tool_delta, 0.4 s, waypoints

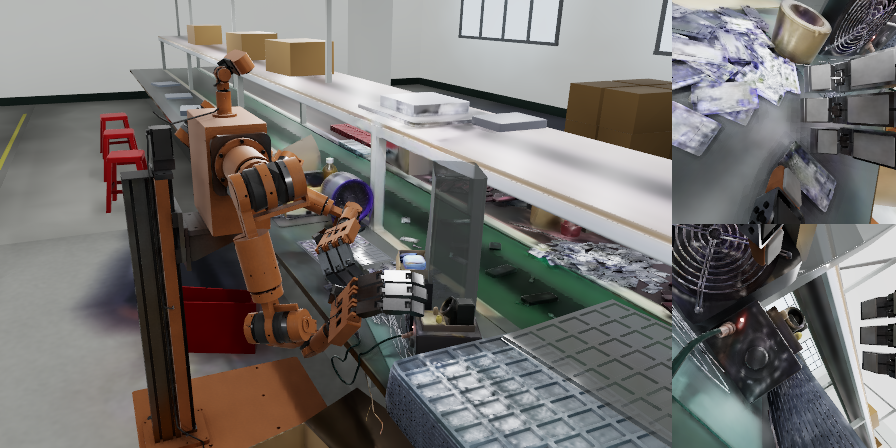R 158 717 1378, 88 33 34, -37 2 93, 114, tips -129 -30 147, -226 -162 111, -205 -196 107, -177 -222 95. L 21 835 1763, 39 91 10, 52 -13 -84, 33, tips -131 62 128, -135 107 122, -103 126 124, -80 151 113. Camera 860, 0 34 94, 100 0 0

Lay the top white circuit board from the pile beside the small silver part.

R500500500500500500500t500500500i501500501m500500500r501500501 L497499503500500501499t500500500i500500500m500500500r499501500
